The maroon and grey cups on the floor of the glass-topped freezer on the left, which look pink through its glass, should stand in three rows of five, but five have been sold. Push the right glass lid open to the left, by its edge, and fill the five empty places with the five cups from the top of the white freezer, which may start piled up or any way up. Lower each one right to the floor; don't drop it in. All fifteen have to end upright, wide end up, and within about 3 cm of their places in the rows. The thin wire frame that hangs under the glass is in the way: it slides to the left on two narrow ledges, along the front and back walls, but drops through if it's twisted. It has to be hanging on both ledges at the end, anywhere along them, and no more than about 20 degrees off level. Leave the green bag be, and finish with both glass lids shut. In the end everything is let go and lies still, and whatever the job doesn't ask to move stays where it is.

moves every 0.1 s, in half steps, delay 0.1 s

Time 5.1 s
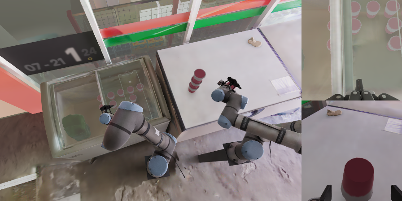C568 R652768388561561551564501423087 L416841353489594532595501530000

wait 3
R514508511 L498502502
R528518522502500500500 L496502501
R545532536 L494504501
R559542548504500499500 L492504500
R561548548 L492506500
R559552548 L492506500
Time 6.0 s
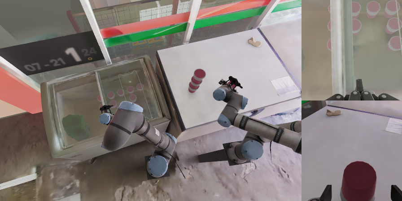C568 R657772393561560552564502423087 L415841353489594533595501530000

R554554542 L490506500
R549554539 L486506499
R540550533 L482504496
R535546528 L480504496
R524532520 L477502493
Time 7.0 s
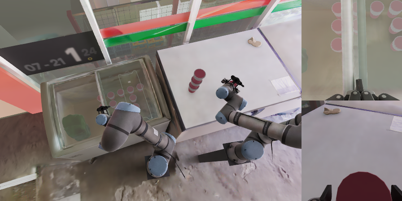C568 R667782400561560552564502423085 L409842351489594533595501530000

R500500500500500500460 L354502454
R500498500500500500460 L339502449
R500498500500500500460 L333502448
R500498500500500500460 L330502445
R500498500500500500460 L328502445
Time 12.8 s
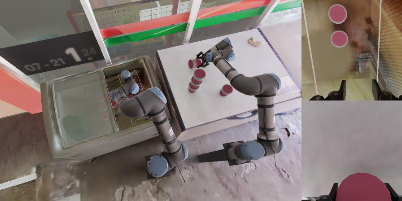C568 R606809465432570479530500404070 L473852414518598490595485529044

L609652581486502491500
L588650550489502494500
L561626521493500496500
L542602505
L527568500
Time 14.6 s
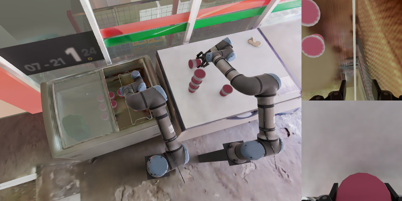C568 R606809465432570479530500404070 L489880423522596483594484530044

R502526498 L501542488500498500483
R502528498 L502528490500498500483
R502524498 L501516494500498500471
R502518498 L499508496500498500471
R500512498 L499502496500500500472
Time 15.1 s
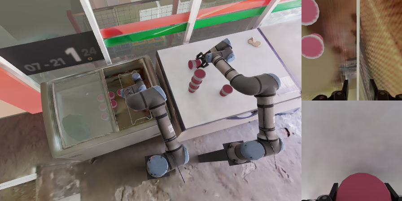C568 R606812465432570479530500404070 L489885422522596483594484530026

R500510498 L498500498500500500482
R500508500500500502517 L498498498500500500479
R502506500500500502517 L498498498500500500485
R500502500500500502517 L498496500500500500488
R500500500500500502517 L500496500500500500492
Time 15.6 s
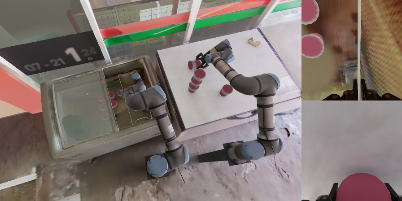C568 R606813465431570479530500404070 L489885421522596483594484530005

R500498500500500500517 L500496502500500500495
L500496502500500500495
L500496502500500500495
L500496502
L500496502
hold
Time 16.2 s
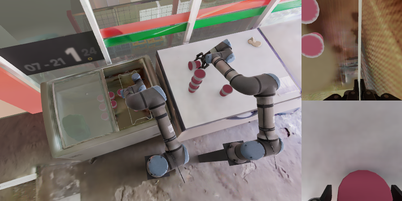C568 R606813465431569479530500404087 L489885421522596483594484530005

hold
hold
hold
hold
hold
L498498500
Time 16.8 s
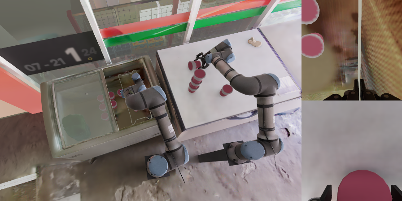C568 R606813465432570479530500404087 L489885421522596483594484530005

L498494500
L490492498
L485490495
L472492490
L460494485
L451498481
L445498480
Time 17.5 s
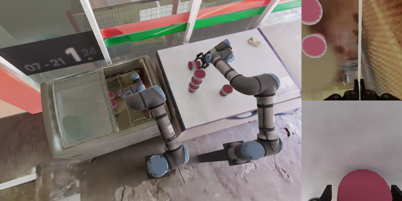C568 R606813465432570479530500404087 L485883421522596483594484530005

L432500475
L418500470
L405502465
L396502461
L500500500
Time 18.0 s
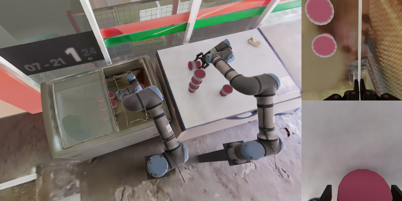C568 R606813465431570479530500404087 L478883419522596484594483530005

L500500500
L523500507
L525500507
L515502505
L508502502
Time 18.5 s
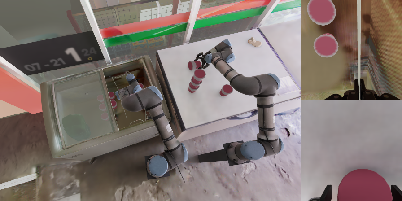C568 R606813465431570479530500404087 L477882419522596483594484530005

L504504499
L504504499
L503504497
hold
hold
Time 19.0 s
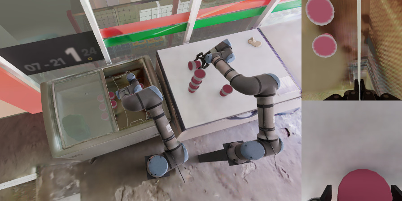C568 R606813465431570479530500404087 L478883419522596483594484530005

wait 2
L498502500502500500495
L498504500
L498506500
L498508502504500501495
L498508502
L498508502
L498508502504500501495
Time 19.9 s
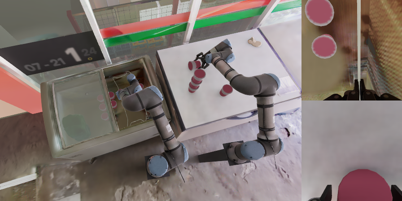C568 R606813465431570479530500404087 L478884419522596484594484530005

L498506502
L498506502503500503495
L497506503
L497508503
L497508503503500503495
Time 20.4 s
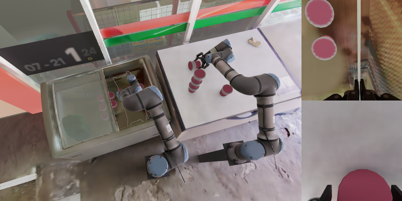C568 R606813465431570479530500404087 L478885420521597486594484530005

L498508502
L500508502
L500508502504500501495
L500506502
L500506502503500503495
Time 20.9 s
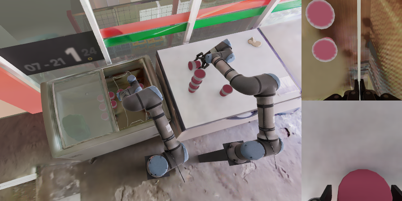C568 R606813465431570479530500404087 L478886420520597487594484530005

L499506504
L497506503503500505495
L497508503503500507495
L498508502503500507495
L498508502503500507495
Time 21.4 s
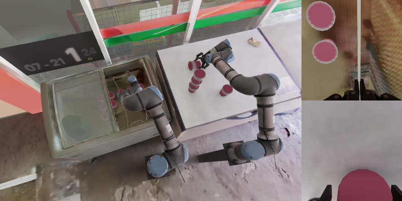C568 R606813465431570479530500404087 L478887420519598488594485529005

L500506502500500510495
L500506502499500514495
L498504502496500518495
L498504502495500522495
L498502502495498522495
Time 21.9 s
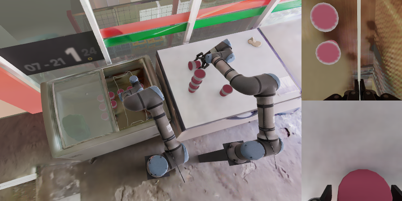C568 R606813465431570479530500404087 L478889420512599488595492529005

L498502502495498522495
L497500503496500518495
L497500503497500512495
L497498503498500508495
L497498503
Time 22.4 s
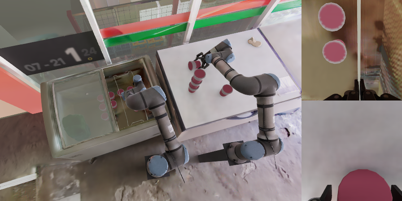C568 R606813465431570479530500404087 L478889420503599485595501530005

hold
hold
hold
hold
hold
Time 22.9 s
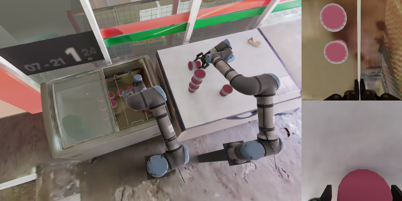C568 R606813465431570479530500404087 L477889420502599485595502530005

hold
L500498500
L500496500
L500494500
L498492502
L498490502
L497490503
L497490503
L497490503
L495488503
L495488503
L495488503
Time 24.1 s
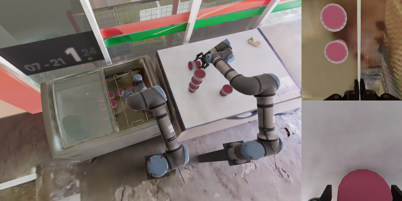C568 R606813465431570479530500404087 L477888421502599485595502530005

L495488503502500500495
L495488503
L495490503
L495490503
L495490503
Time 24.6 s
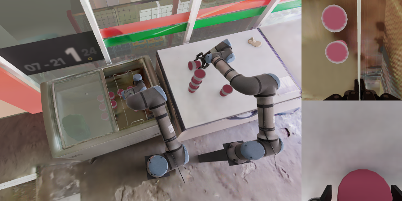C568 R606813465431570479530500404087 L477886421502599485595502530005

L495488503
L496488501
L496488501
L496488501
L496490501502500502495
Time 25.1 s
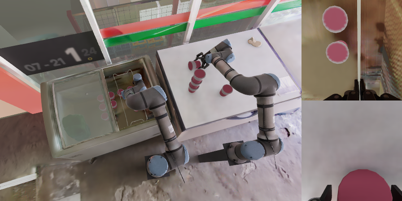C568 R606813465431570479530500404087 L477885421502599486595502530005

L496490501
L496490501
L495488503
L495488503
L495488503
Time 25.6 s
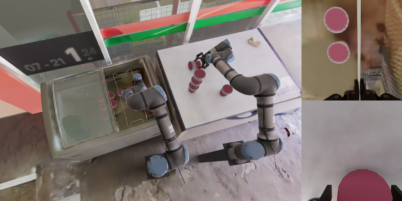C568 R606813465431570479530500404087 L476884421501599486595503530005

L496488501
L498490502
L496490501
L496490501
L496490499
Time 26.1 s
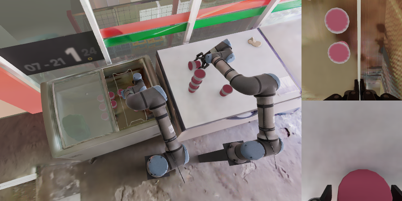C568 R606813465431570479530500404087 L476883422501599486595503530005

L494490499
L494490499
L494490499
L494490499
L494490499
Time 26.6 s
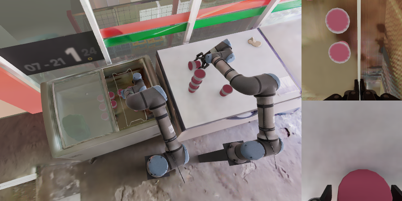C568 R606813465431570479530500404087 L475882422501599486595503530005

L494490499
L494488499
L494488499
L494488499
L494490501
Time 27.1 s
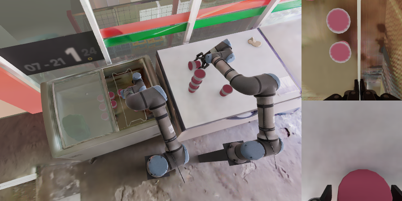C568 R606813465431570479530500404087 L475881421501599486595503530005

L494492501
L494492499
L494490499
L492490498
L492490498
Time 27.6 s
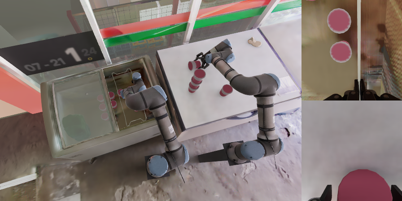C568 R606813465431570479530500404087 L474880421501599486595503530005

L492490498
L492490498
L494490499
L494490499
L494490499
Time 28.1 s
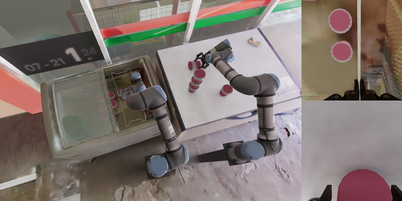C568 R606813465431570479530500404087 L474879421501599486595503530005

L494490499
L492490498
L492488498
L493488496
L495490497
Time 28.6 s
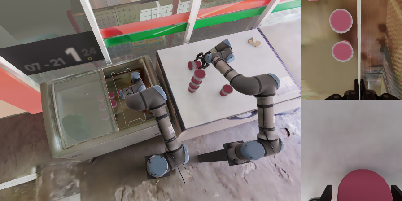C568 R606813465431570479530500404087 L473878421501599486595503530005

L495490497
L494492499
L494492499
L492490498
L492490498
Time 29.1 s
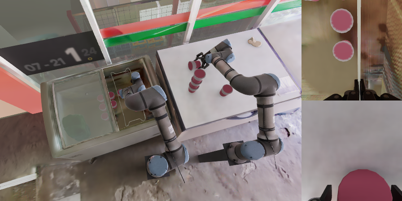C568 R606813465431570479530500404087 L472877421501599486595503530005

L493490496498500500495
L493490496
L493490496
L492490498
L492488500
